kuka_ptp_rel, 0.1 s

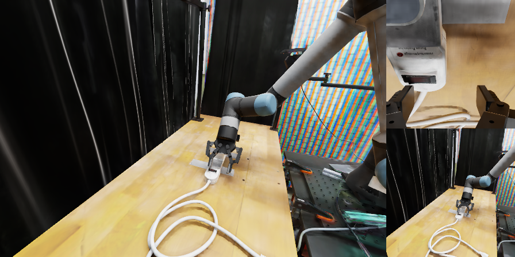R joints -203 -66 124 -129 -54 -300, 491 94 55, 0 65 -76, -100 0 0, 58. Camera 411 588 423, 33 -85 -40, -92 -38 4

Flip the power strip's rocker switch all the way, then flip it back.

PTP_REL {A1 -0.03, A2 0.10, A3 -0.04, A4 -0.05, A5 -0.01, A6 -0.03}
GRIP(58.3)
